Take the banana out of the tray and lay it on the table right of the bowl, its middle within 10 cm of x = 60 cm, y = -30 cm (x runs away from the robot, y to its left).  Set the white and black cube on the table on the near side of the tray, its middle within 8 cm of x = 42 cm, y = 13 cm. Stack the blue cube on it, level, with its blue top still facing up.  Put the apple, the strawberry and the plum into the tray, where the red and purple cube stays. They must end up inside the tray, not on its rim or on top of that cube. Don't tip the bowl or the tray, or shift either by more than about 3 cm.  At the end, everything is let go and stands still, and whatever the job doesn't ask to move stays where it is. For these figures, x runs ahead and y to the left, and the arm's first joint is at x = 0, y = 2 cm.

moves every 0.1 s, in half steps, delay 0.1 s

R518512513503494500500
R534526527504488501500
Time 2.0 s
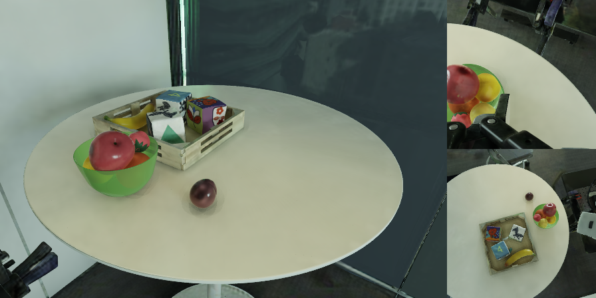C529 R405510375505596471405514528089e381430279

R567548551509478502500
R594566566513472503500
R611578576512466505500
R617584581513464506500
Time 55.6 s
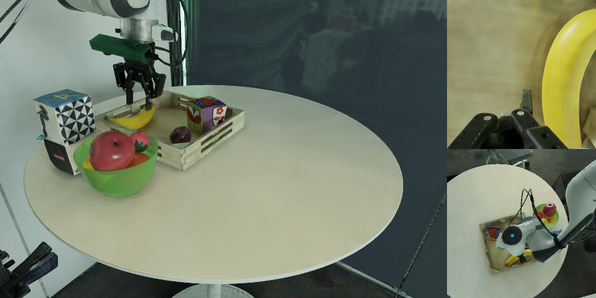C529 R445574440489599503407489536057e419456336

R495498506
R493500505
R495502503
hold
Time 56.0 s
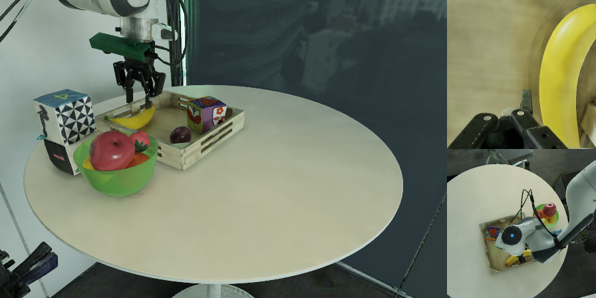C529 R445574441488599504408488537057e418456336

hold
hold
hold
R498520499500504500500
R494536498500508500500
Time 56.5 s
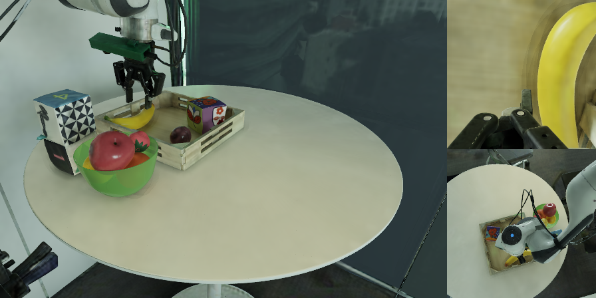C529 R445574441488599504408488537057e418456336

R491556498500508500500
R489570498
R490564496
R491554495
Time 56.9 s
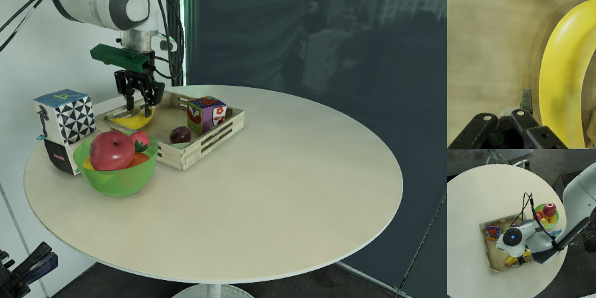C529 R444583442488599505409487540057e419459339

R494536495
R497522495
R498510496
R498502496
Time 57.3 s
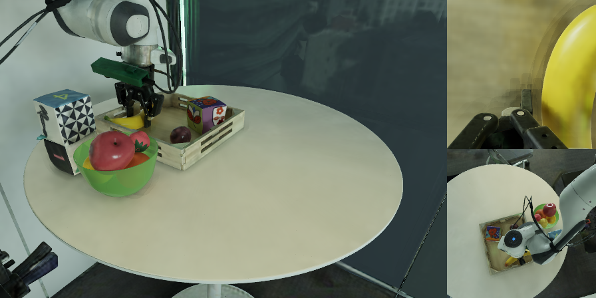C529 R443589442488599505409487540057e420462341

R498498496
R500498494
R500498494500500497460
R500498494500500497460
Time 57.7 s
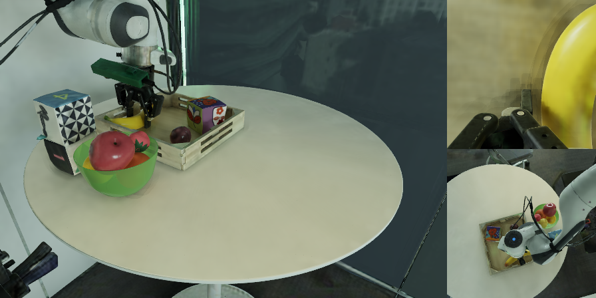C529 R443589442488599505410487540055e420462341

R500496494498500499460
R501496493498500499460
R499488492498500499464
R499482492498500499465
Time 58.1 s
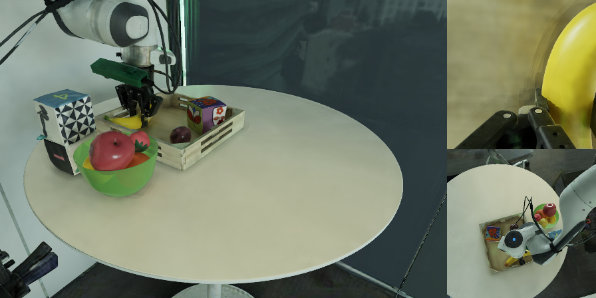C529 R443588442488599505410487541036e420462341

R499468492498500499465
R499454492498498499465
R498446490
R498442487
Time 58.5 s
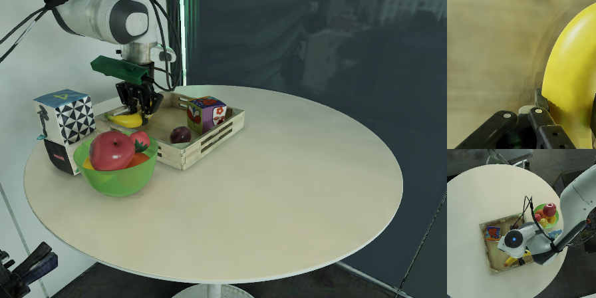C529 R444585443489599507410487541036e419461340

R495456485
R493470483
R492482482
R492488482
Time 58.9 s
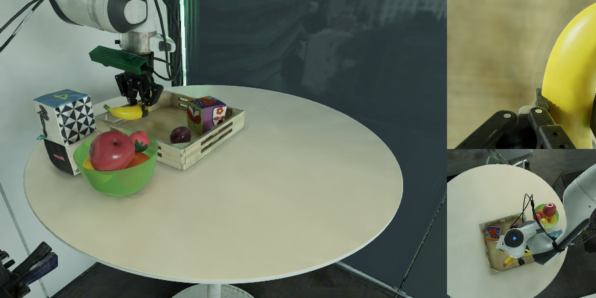C529 R444581443490599507409488540036e418458339

R493490483
R495488488
R497490492
R498492496
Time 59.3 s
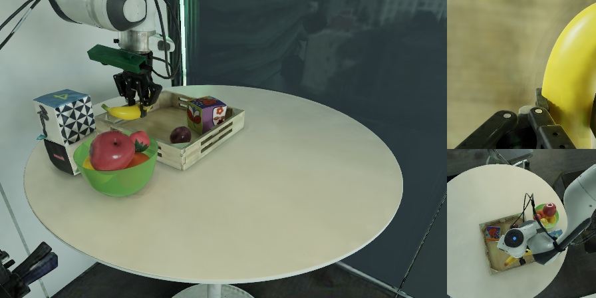C529 R443580441489599505409488540036e418458338

hold
hold
hold
hold
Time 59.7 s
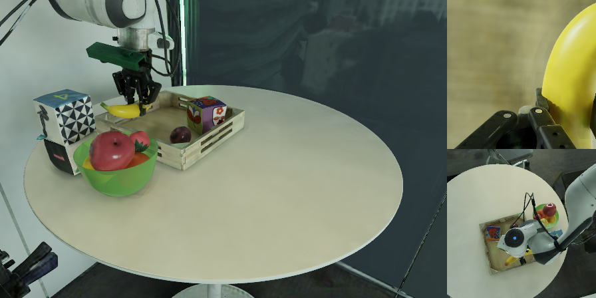C529 R443579441489599504409488540036e418457338

hold
hold
hold
hold
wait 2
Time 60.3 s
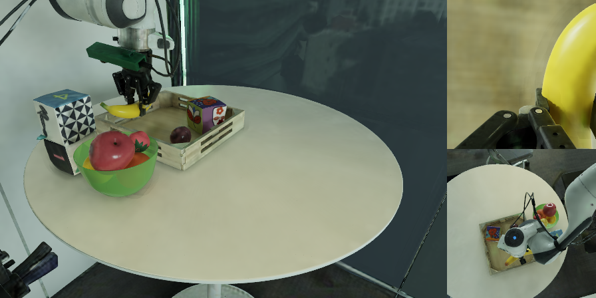C529 R443579441489599504409488540036e418457337

R500502503
R500478503
R500454503
R518416489
R534384476
R566390449
R590408427
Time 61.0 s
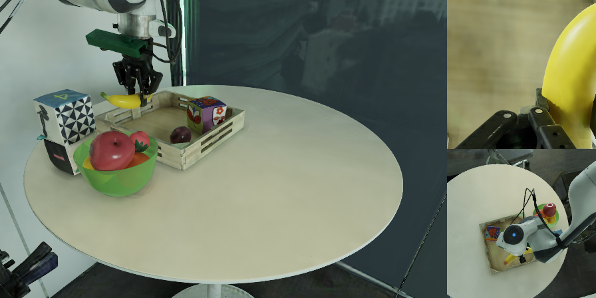C529 R446570439490599504410489541035e418453334

R604450408
R608484398
R606510396
R602520398502496504490
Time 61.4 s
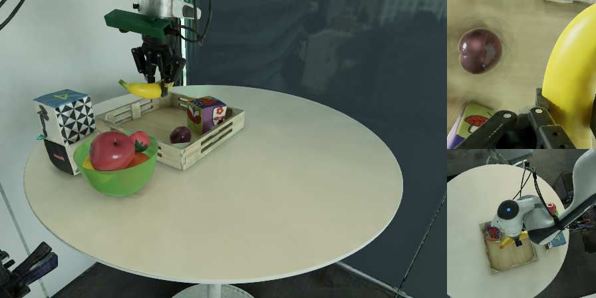C529 R463561427491599504410490542035e420448326

R603520404505496504490
R602518408506496502490
R606514412506496502490
R608514413507496501490
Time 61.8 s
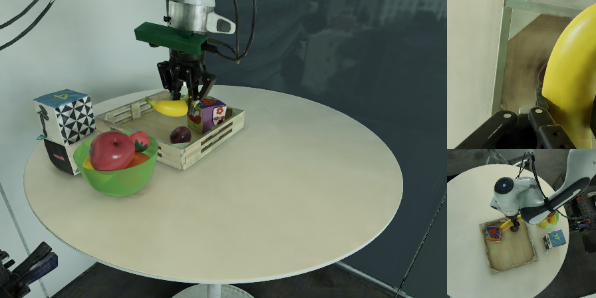C529 R483566408489599502410489542035e425448321

R609516418507496501490
R611518419507496501490
R612524420507496501490
R614528424507496501490
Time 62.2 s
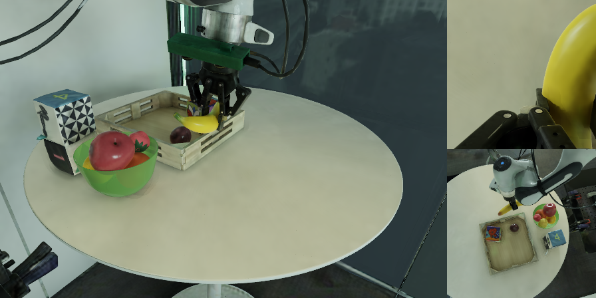C529 R500568392489599502410489542035e430448316

R618530428507496501490
R626530432508496499490
R630532436508496499490
R632534434507496501490
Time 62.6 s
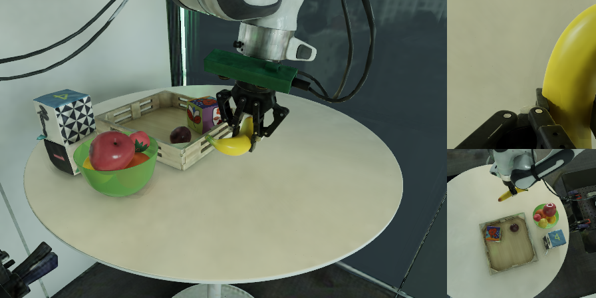C529 R516571377489599502410489542035e436451313

R630542436507496501490
R629550437506496502490
R611562449506494502490
R597572462506494502490
